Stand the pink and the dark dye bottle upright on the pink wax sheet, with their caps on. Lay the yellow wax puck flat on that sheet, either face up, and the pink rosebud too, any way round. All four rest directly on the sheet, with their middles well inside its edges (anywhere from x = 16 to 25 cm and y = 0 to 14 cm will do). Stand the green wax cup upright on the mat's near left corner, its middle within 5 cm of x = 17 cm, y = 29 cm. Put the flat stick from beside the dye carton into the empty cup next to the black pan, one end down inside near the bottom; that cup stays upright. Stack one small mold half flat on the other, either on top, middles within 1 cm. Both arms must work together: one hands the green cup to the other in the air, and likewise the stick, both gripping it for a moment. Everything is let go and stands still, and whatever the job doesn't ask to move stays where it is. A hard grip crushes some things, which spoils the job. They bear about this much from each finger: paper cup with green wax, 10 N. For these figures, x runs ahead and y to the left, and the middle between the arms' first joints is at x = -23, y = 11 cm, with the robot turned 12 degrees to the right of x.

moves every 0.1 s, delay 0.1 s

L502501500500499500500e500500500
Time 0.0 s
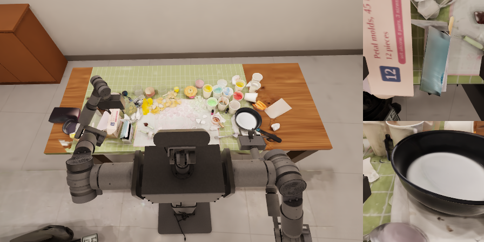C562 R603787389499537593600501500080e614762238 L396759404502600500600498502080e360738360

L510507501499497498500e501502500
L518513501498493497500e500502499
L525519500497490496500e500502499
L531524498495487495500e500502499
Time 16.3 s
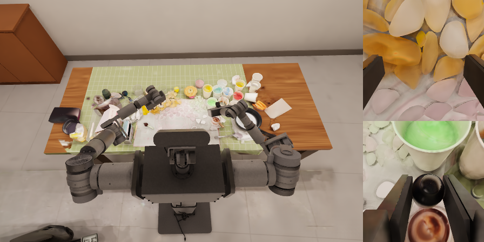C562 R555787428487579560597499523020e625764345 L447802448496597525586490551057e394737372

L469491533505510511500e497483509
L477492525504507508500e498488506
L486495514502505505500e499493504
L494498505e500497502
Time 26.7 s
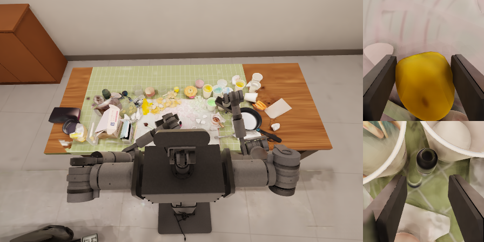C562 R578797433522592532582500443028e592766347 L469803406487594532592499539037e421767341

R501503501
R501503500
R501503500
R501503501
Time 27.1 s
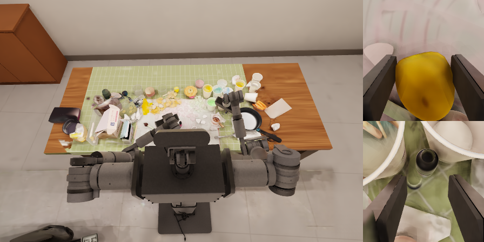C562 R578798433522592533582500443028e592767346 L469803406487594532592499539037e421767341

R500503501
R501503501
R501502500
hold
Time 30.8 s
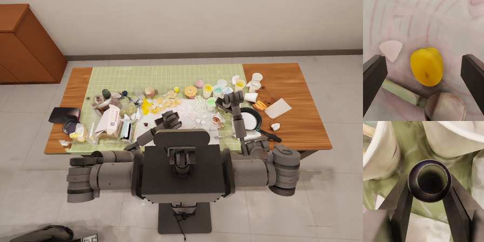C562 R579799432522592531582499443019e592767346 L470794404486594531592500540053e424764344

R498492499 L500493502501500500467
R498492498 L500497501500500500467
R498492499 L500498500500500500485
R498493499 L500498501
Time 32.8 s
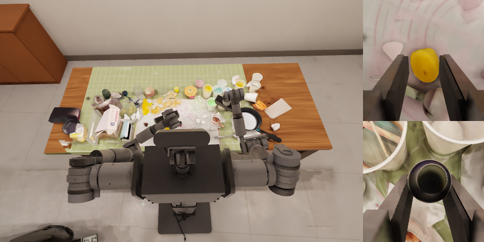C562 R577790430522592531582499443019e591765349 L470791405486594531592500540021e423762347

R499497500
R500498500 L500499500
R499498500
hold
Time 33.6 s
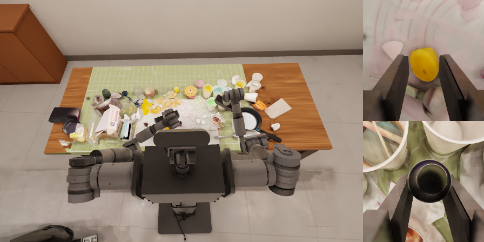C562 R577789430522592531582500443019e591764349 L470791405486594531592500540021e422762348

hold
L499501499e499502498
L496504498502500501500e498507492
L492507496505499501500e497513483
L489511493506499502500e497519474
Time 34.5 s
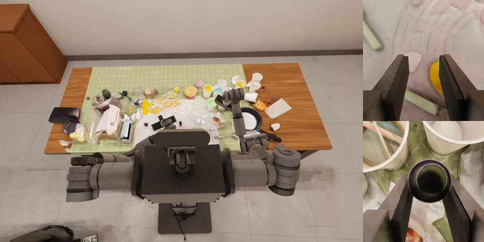C562 R577789430522592531582500443019e591764349 L461793401479586547590498544021e421772332

L481506480506498504500e497517461
L484504481505498503500e497513466
L487503485504499502500e497509473
L492502490502499501500e498506483
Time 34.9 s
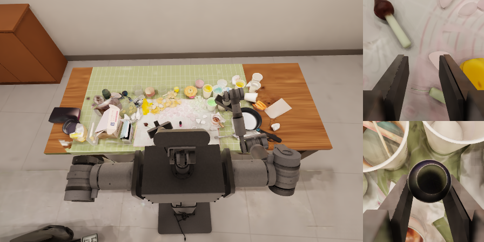C562 R577789430522592531582500443019e591764349 L454794395473580554589499546021e420777319

L497502495e499502494
hold
hold
hold
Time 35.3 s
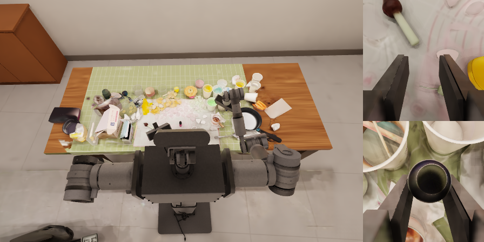C562 R577789430522592531582500443019e591764349 L453795394473580554589499546021e420779315

hold
L499501500501499500500e500501497
L495505500503497499500e499503488
L489509500506493498500e499506475
L481514498508490498500e499508462
L474517494509488498500e499508452
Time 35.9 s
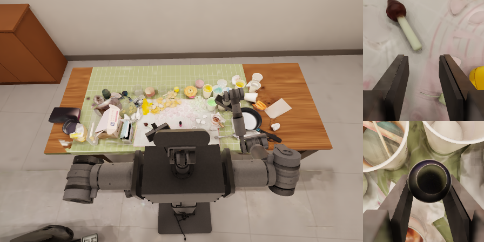C562 R577789430522592531582500443019e591764349 L449796395470575559584491553021e419780306

L468517490511488500500e499506443
L464516484512489503500e499502436
L462515478512491506500e499498432
L463512474511494508500e499493431
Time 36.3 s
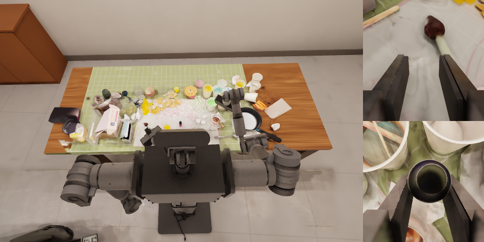C562 R577789430522592531582500443019e591764349 L435800391458561567575482563021e419781283

L467510470509497510500e499488432
L474507467508500511500e499483435
L482506467506503511500e499480441
L489507469503505510500e499480449
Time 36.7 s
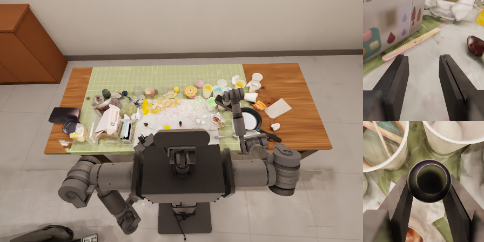C562 R577789430522592531582500443019e591764349 L424801380450543575578484561021e419776258

L494506473501506509500e499481458
L497505479500505507500e500484469
L499504487500503504500e500490482
L500503494e500496493
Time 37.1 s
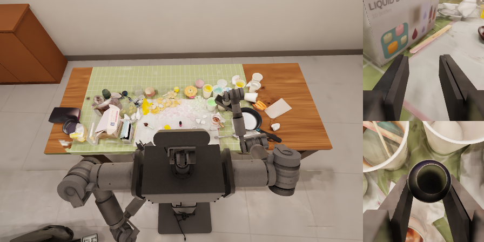C562 R577789430522592531582500443019e591764349 L423803372451537579583491555021e419770245

L500501498
hold
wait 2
R490502500500496500500e498501498
R460507498500484499500e493503495
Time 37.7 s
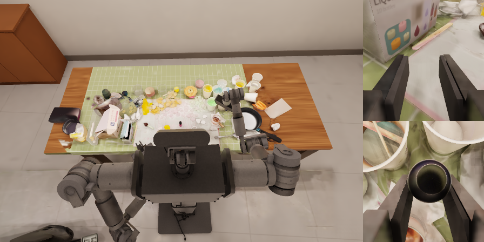C562 R576789430522592532583499444019e590765349 L423803372451537579583492555021e419770244

R424514492500469499500e486505492
R395520480500458499500e481507489
R380523464500453500500e478507487
R379523450500453500500e477506487
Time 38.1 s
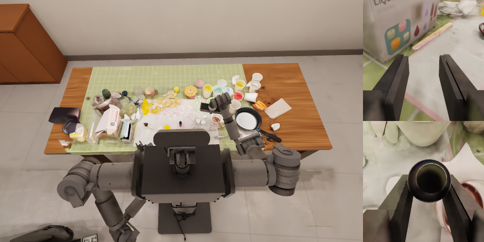C562 R536796423502592540600499498019e584766346 L423803372451537579583492555021e419770244

R392522442499458500500e479505488
R416517445499466501500e483503490
R450510463500479501500e490502494
R481504485500492500500e496501498
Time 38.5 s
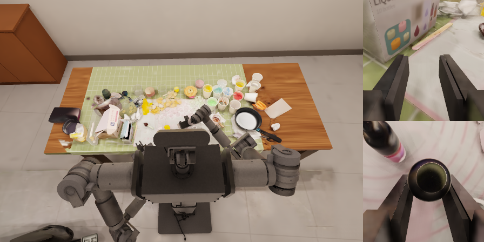C562 R501803401482592534589500546019e578768342 L423803372451537579583492555021e419770244

R496501497
hold
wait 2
R500501500 L498502506500502500500
R500501500 L497503511500504500500
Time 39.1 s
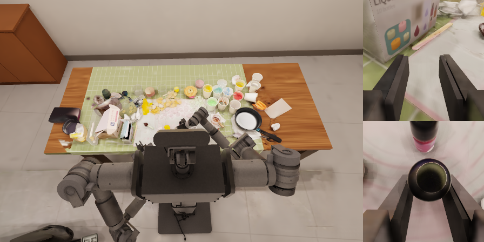C562 R500803400481592534588500548019e577768341 L423804372452537580584491554021e417771244

R500502500 L495503513500505500500e472512515
R501502500 L495503513500505500500e467514518
R501502499 L496502516501506501500
R500502500 L495502515501505501500
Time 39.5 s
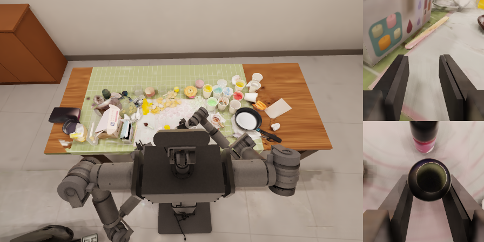C562 R500804400481592534588500548019e577768341 L421807377458538582587492548021e408774248

R500502500e505498505 L495502512500504501500
R500502500e506498506 L495503512500504501500e479506512
R501502501 L495503513500505500500e476506514
R501502501 L495502515500506501500
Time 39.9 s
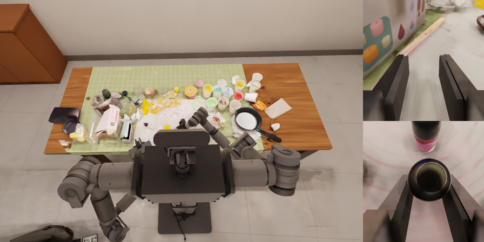C562 R499804400481592534588500548019e578768342 L419808382463538585590492543021e402776252

R501502500 L495503514500505501500
R501502500 L495503514501505500500
R500502500 L494503514501505500500
R500502500 L494503512500504501500
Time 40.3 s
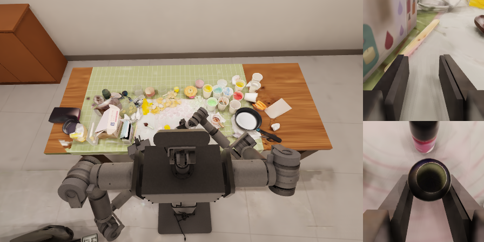C562 R499805400481592535588500548019e579768342 L418810387470538587593492535021e395777255

R500504500 L497503507
R501506500e506499503 L499504502
R501506500e506499504 L500504500
R502504501 L500504500
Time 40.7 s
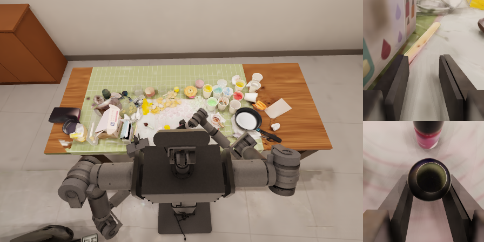C562 R499807400481592534588500548019e579768342 L417810389471537588594493534021e392777257

R501502500500501500517 L500503498
R500501500500501500517 L500501496
R500501500500500500507 L500501491
L499501487
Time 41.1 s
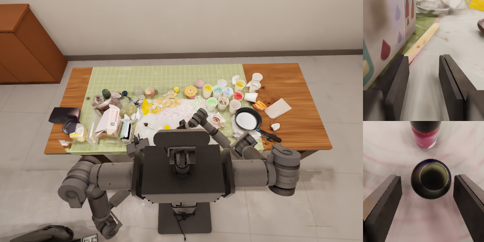C562 R499807400481592534588500547036e580768343 L417810389471537588594492534021e391777256

L499501485
L500502484
Re503498505 L500502484
Re504497505 L500501487
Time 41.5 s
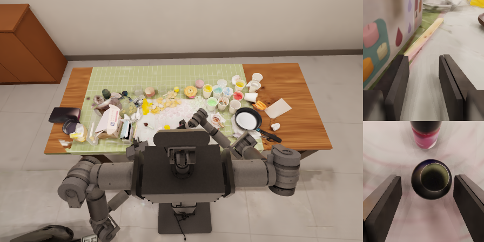C562 R499807400481592534588500547036e580768343 L417810383471536589594492534021e390775252

L500501487
L500501486
L500501485
L500501485
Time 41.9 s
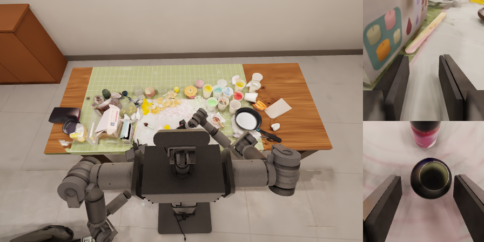C562 R499807400481592534588500547036e581768344 L417810378471536589594492534021e389773248

L500500485
L500501487
L499501486
L499501485
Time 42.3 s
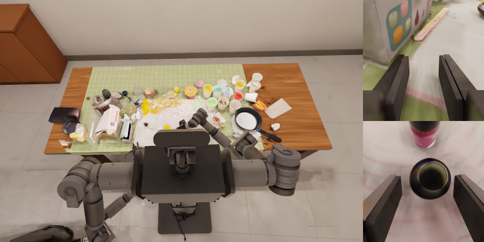C562 R500807400481592535588500547036e581768344 L416810372471537589594492534021e387771244

L500502484
Re503498505 L500501485
Re503497505 L500501485
L500501487
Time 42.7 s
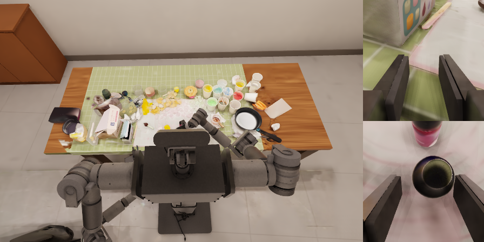C562 R499807400481592534588500547036e581767344 L417811366471537589594492533021e386768241

L500501490
L500501492
R500494499 L500498495
R500488499 L500494498
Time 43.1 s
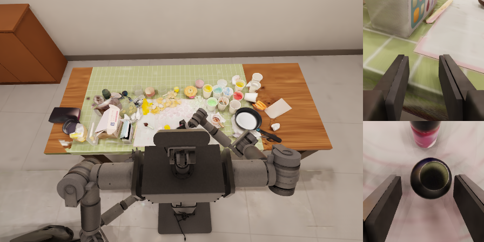C562 R500807400482592534588500547036e581767345 L417811363472537588594492533021e384767239

R500490500 L500495499e496500502
R500490500 L498497498500505500500e478496503
R500489500 L498498497500510502500
R500489500 L496498496500510502500
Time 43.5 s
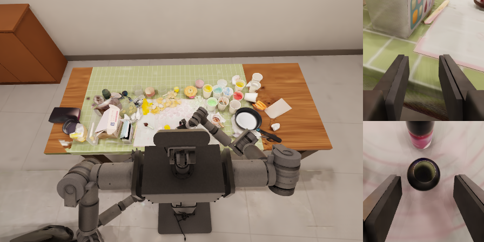C562 R501803400482592535588499547036e581766347 L417809362477537590596493527021e378765239

R500490500 L496499496500509502500
R499491499 L496499497500509502500
R499491499e502494508 L496499497500508502500
R499492500e503494508 L496499497500507502500
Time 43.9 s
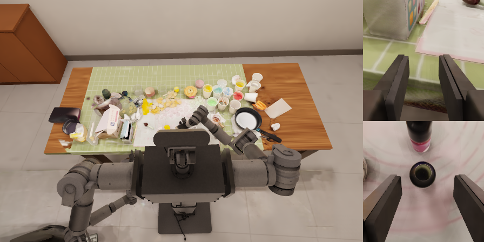C562 R500799399481592534588500547036e581765348 L415809360488537592599495515021e366761240

R501493501 L497499497499507501500
R500494500 L498499498499506501500
R500494500 L498499498500505501500
R500494500 L498499498500505501500e479493510
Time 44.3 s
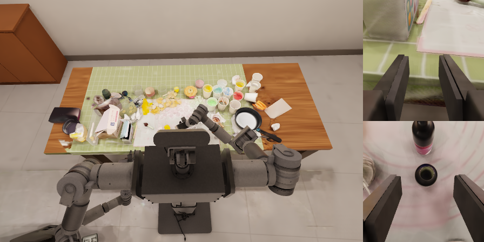C562 R500797399482592535588500547036e581763350 L414808359495537593600496507021e358758242

R500495500 L497499498500505501500e480494511
R500496500 L499499498500504501500
R500497500 L499500499500503501500
R500497500 L499500499500503501500
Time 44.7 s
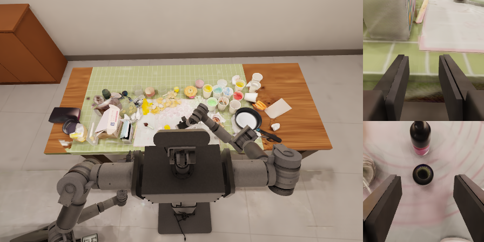C562 R501795399482592535588499547036e581763351 L414808358500538593600498501021e351755244

R500497499 L498499499500503501500
R499497499 L498499499500503500500
R499497500e503496507 Le488496510
R500497500e503495507 L499500499500502501500e489497510
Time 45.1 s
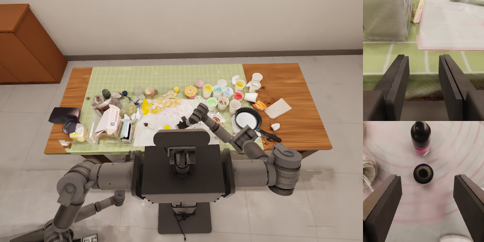C562 R500794399481592534588501547036e580762351 L413808357503538592600498498021e348753246

R501497501 L501500499500503501500
R500497500 L499499499500503501500
R500497500 L499499500500503500500
R500497500 L499500499
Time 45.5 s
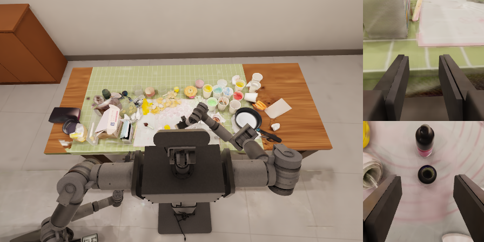C562 R500793399481592534588500547036e581761353 L413808357506538592600498494021e344752248

R500498500 L499500499500503501500
R500498500 L499500499500503501500
R500498500 L499499499500503501500
R500498500
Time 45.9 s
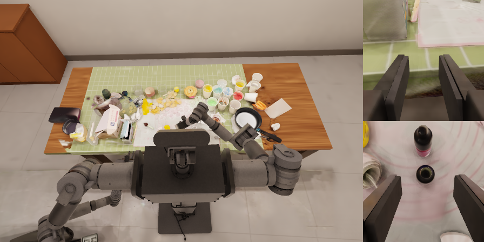C562 R501792399482592535588500547036e581761353 L413808357509538592600499491021e341750250

Le492498509
Le494499508
hold
hold
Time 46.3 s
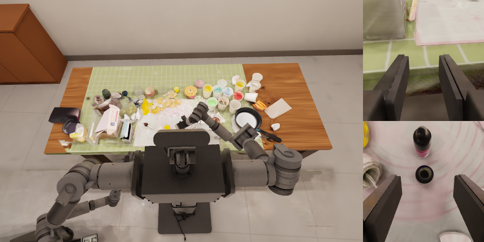C562 R501792399482592535588500547036e581761353 L413808356510538592599499490021e341750250

hold
L503500499e502502500
L512500499500498499500e515510491
L523499500500496498500e535519481
L534495503500493497500e553526474
L540491506500492497500e566529473
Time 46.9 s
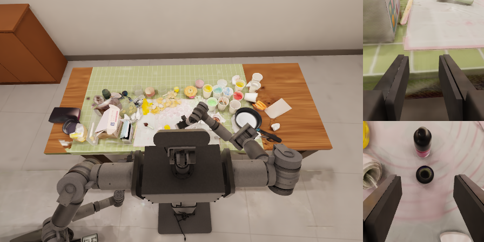C562 R501792399482592535588500547036e581761353 L421807357505538592600498495021e353756245

L544487510500492496500e574526475
L543484514500492495500e576522481
L537482515500492495500e570516487
L529483514500494497500e557511493
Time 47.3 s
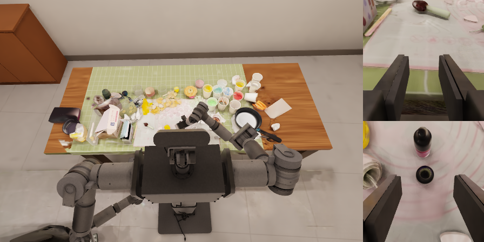C562 R501792399482592535588500547036e581761353 L437801362497538593600494505021e378764237

L518488510500496498500e536506497
L507495505e515502499
L502499501
hold
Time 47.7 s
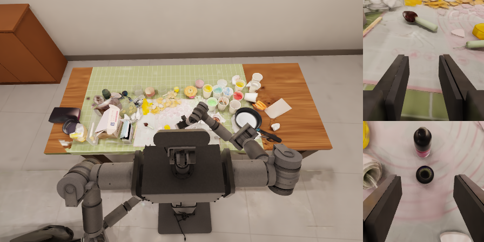C562 R501792399482592535588500547036e581761353 L442798365495538593599492509021e389766236

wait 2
L497501499e491501503
L489504497500501499500e473501510
L477508494e450500519
L466511494500502499500e433497530
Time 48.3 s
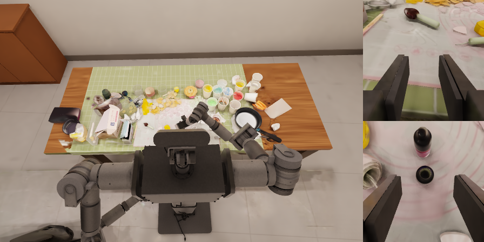C562 R501792399482592535588500547036e581761353 L437800363496538592599491508021e379766241

L458511496e424492539
L452508499e424485544
L452505502501501503500e433481543
L459502504501501504500e449481537
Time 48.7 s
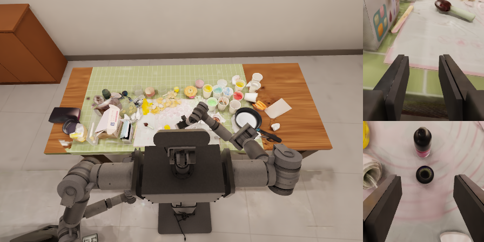C562 R501792399482592535588500547036e581761353 L418804361496538592599490508021e354762254

L474500504500501503500e468486525
L489499502e487494511
L498500500
hold
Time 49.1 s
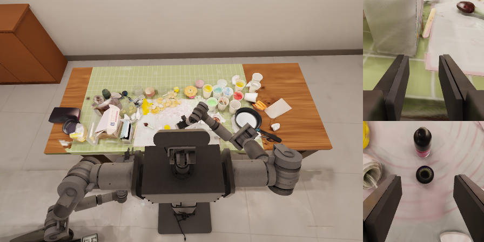C562 R501792399482592535588500547036e581761353 L412804362496538592599493507021e344758261

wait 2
L501499501501499500500e504503498
L505499503502497499500e516509490
L509498506503493498500e533517481
L512497509503489498500e551523474
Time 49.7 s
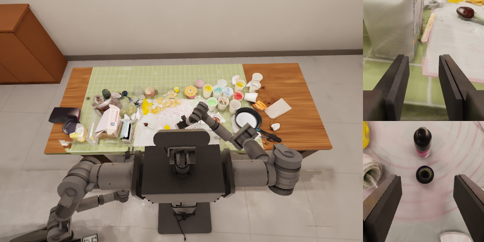C562 R501792399482592535588500547036e581761353 L413803365492535593599491512021e352762257

L514497511503487498500e566524471
L513498510503485499500e577522470
L512500509501483499500e586517473
L511501508499482499500e590511478
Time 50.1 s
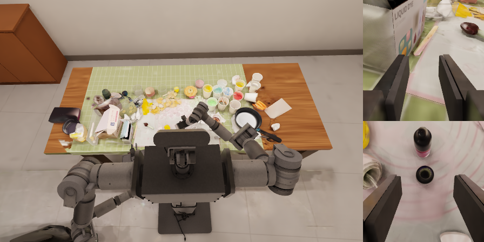C562 R501792399482592535588500547036e581761353 L418801369473531591595490531021e379769248

L510502507498483499500e588504484
L509503505496485498500e581498490
L507504503496487498500e570494494
L505503502497490499500e553493498
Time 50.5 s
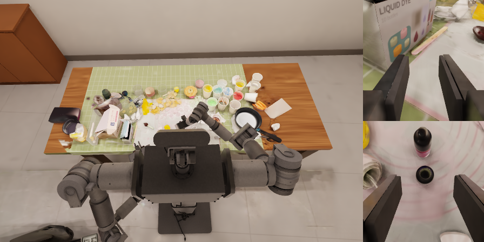C562 R501792399482592535588500547036e581761353 L421802372455535583586490550021e408771243

L503503501497494500500e533495500
Le514498501
hold
hold
